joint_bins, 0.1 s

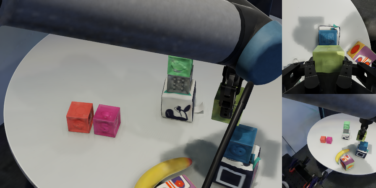R joints -212 -65 92 -116 -90 46, 603 -224 210, 0 0 -100, -98 -20 0, 45. Camera 5 -408 750, 64 41 -65, 54 -84 0

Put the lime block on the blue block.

127 131 128 125 128 127 17
